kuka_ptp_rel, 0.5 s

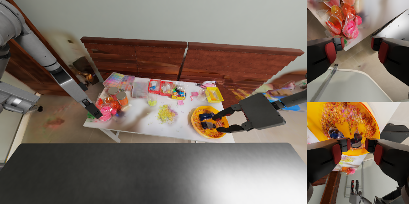R joints 8 19 133 80 141 -56 -110, 403 -450 77, 0 54 -84, -100 -1 0, 65. L joints -156 -65 139 -112 -79 126 -33, 448 370 216, 0 1 -100, -71 -70 -1, 106. Torso joints 526. Base. Head 0 55. Camera 138 2 738, 57 0 -82, 0 -100 0

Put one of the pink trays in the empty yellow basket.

R: PTP_REL {A1 10.08, A2 -1.91, A3 1.64, A4 -3.73, A5 -3.55, A6 -13.08, A7 4.20}
R: GRIP(106.0)
